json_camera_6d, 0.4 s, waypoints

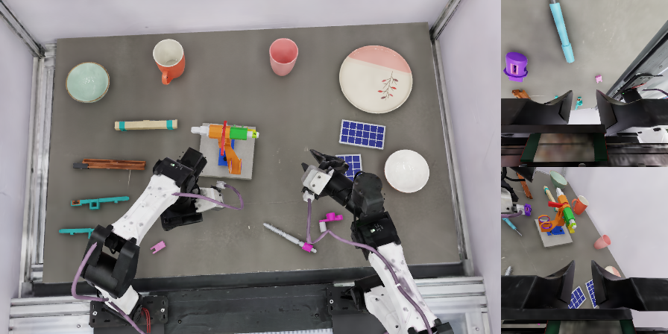R 138 -18 1253, -72 -57 39, 47 -82 -33, 33. L -213 131 1385, -5 44 90, 23 88 -42, 49. Camera 1441, 0 -26 -97
{"right": {"position": [0.138, -0.018, 1.253], "rotation": [-0.513, 0.056, -0.857, 0.469, -0.818, -0.334], "gripper": 0.033}, "left": {"position": [-0.213, 0.131, 1.385], "rotation": [0.972, -0.185, 0.146, 0.230, 0.877, -0.421], "gripper": 0.049}}

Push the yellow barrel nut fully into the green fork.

{"right": {"position": [0.111, -0.032, 1.288], "rotation": [-0.505, 0.543, -0.670, 0.242, -0.656, -0.715], "gripper": 0.034}, "left": {"position": [-0.206, 0.087, 1.399], "rotation": [0.984, -0.013, -0.179, -0.074, 0.878, -0.473], "gripper": 0.050}}
